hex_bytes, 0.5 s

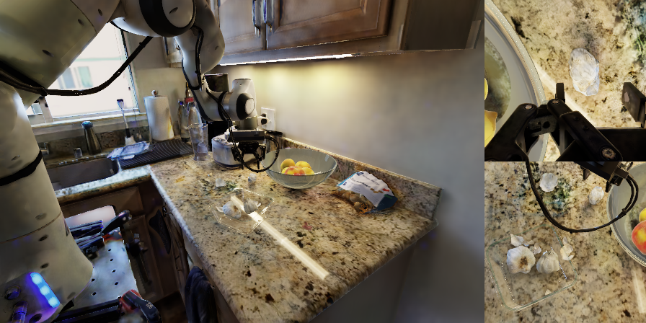R 14 392 904, 6 100 3, -98 5 16, 60. Camera 464, -2 37 93, 100 5 0

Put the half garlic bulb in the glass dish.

8028367F69377AFE324FF
